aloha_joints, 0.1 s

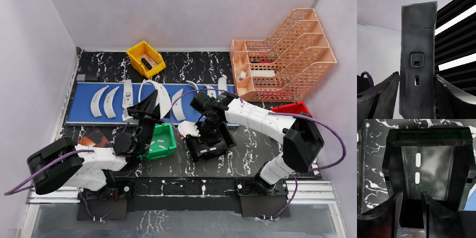R joints 48 88 64 -61 -18 -56, 160 -95 106, -16 26 -95, 96 28 -8, 25. L joints -60 72 16 87 -41 -106, 223 82 331, 89 -23 39, -14 67 72, 47. Camera -203 36 946, 49 -2 -87, -2 -100 1
[-1.047, 1.251, 0.271, 1.520, -0.709, -1.841, 0.52, 0.836, 1.530, 1.121, -1.069, -0.308, -0.982, 0.27]

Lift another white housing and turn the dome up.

[-1.048, 1.258, 0.276, 1.514, -0.719, -1.838, 0.03, 0.819, 1.502, 1.124, -1.052, -0.386, -1.008, 0.27]
